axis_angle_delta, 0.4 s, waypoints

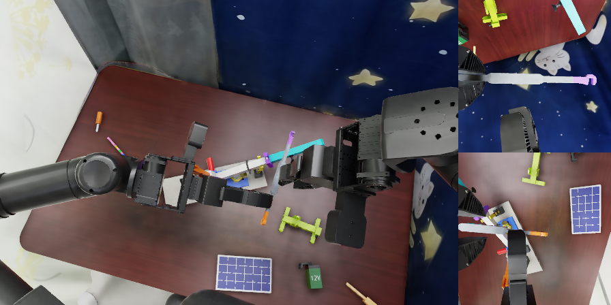R 371 -51 302, 2 36 -93, -13 93 35, 24. L 333 -14 244, 14 -94 -30, -28 -33 90, 8. Camera 148 14 969, 35 9 -93, 26 -97 0

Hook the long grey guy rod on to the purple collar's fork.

right position: -0.2 -0.9 -1.3; rotation: -0.30 0.33 -0.89 7.2; gripper: 2.5
left position: -2.0 -1.9 -1.8; rotation: -0.15 0.93 0.32 8.0; gripper: 0.0
